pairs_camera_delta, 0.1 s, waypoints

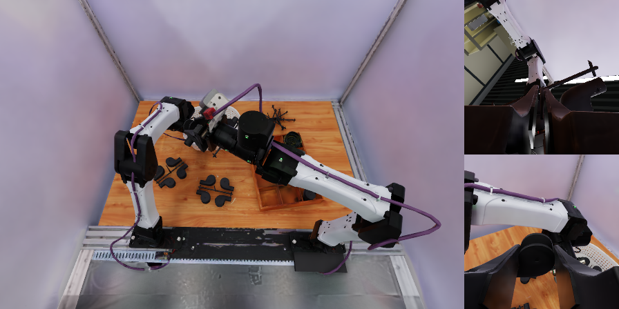R -105 -76 539, -85 -46 25, 52 -79 32, 39. L -40 -59 714, 94 34 0, 34 -94 -1, 4. Camera 853, -2 -51 -86

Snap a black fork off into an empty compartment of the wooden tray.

R: position x=+2 y=-2 z=-3 rotation rx=-0.6 ry=+1.2 rz=+0.7 grip=-39 | L: position x=+1 y=+2 z=+6 rotation rx=-1.2 ry=-0.7 rz=+0.3 grip=-4
